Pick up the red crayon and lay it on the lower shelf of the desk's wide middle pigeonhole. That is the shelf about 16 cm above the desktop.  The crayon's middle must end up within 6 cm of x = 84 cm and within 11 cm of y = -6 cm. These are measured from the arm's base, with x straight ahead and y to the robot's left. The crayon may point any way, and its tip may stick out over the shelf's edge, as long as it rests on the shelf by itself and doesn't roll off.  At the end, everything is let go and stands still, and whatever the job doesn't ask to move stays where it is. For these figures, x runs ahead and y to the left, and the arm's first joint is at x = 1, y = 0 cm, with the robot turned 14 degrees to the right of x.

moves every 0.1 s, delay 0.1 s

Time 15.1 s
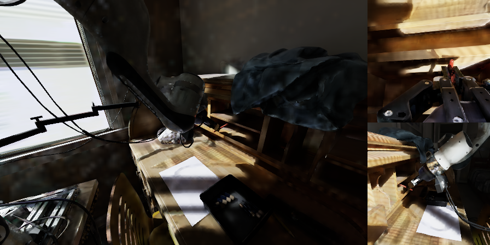C523 R539568386570564531459501591006e439462298

R515513515
R513512514
R512513513
R511514512
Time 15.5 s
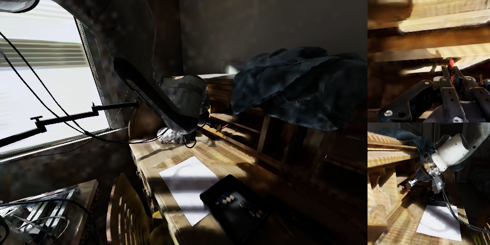C523 R542569388570564531460500591006e442465299

R510514511
R508512510
R507511510
R506509509
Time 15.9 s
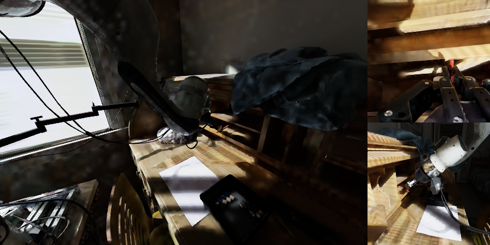C523 R543570389570564531460499592006e443466299

R506509509
R506509509
R505509508
R504507505
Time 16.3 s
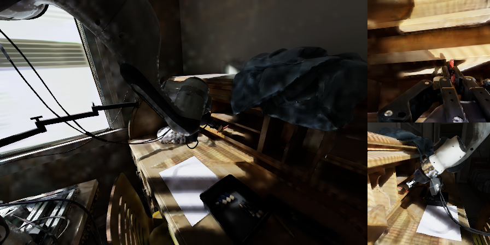C523 R544571390571563532460499591006e444467300

R503504502
R502501499
R501498498
R499499498
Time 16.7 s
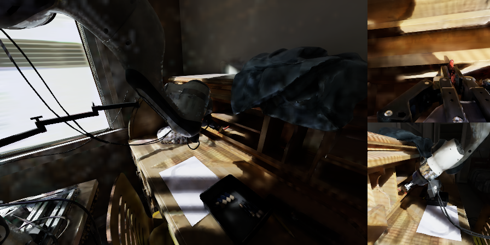C523 R545573391571563532459500591006e445469301

R498499498
R498499499
R498499499
R498499499
R498499499
R498499499
R498499499
R498499499500500500516
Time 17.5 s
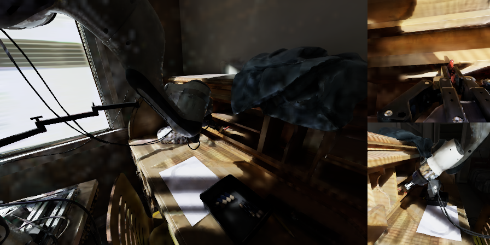C523 R545573391571563532459500591006e445469301

R498499499500500500516
R498499499500500500515
R498499499501500500505
R498499499
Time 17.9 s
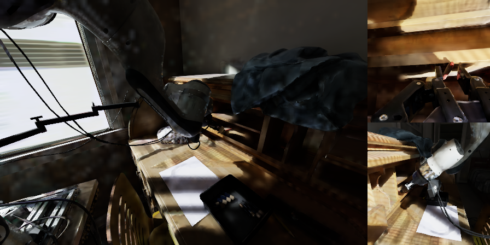C523 R545573391571563532459501591022e445469301

R498499499
R498499499
R498499499
R498499499
